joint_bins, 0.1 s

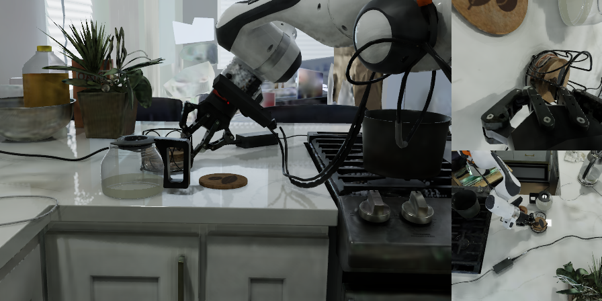R joints -8 55 -5 -52 45 117 0, 853 -32 44, 32 52 -79, 37 70 61, 27. Camera -112 653 295, 75 -62 -21, -64 -77 1

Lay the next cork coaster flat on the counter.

128 128 128 128 128 128 128 82
